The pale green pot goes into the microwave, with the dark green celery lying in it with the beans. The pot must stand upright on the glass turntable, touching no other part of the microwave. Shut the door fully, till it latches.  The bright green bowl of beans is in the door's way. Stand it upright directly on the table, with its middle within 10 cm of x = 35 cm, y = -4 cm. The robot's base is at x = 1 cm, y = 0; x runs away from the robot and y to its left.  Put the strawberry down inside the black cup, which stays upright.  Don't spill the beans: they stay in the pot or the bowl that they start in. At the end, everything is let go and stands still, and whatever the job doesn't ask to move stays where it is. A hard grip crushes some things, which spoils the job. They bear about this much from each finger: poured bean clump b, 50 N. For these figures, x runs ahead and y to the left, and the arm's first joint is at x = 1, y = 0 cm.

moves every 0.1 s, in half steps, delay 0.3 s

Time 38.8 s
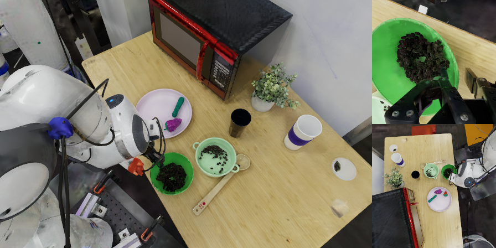C563 R472726322526595481424532556032e434566277

hold
hold
hold
R497494503
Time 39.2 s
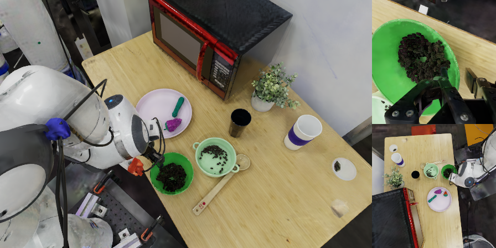C563 R473725321526595481424533556032e434566277

R496488505
R491468508
R486452510
R483432520501492498500
R481418528503486499500
R485418541505472504513
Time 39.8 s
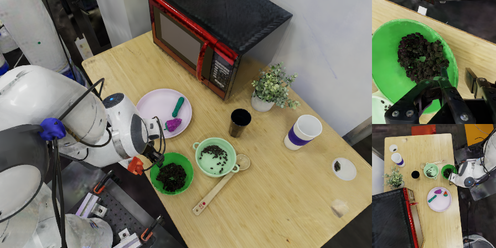C563 R472724322525595480424531557032e431565275

R488424551506460506513
R493442563507446511518
R497458570508438515510
R496476578507432519511
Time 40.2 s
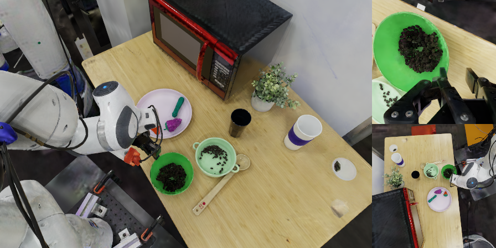C563 R469714328524596484419529551039e422563268

R498488592506430521500
R502502601505428523500
R502516606504428522500
R504534608501430523500
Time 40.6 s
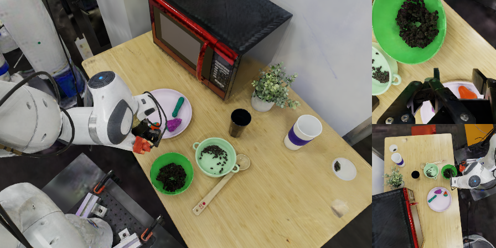C563 R467707336521598493405522524055e418563263

R506548609499430523500
R508556601497436522500
R510560595496442520500
R513554578498458514500
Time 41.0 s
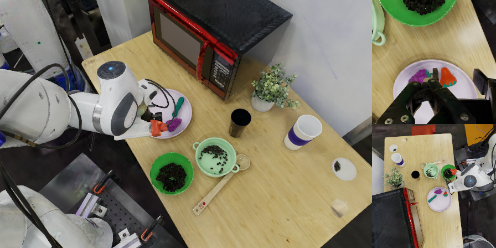C563 R465706348511599500401511487056e423563267

R514548561497470510500
R514536542498482506500
R512526529499492504500
R510518522
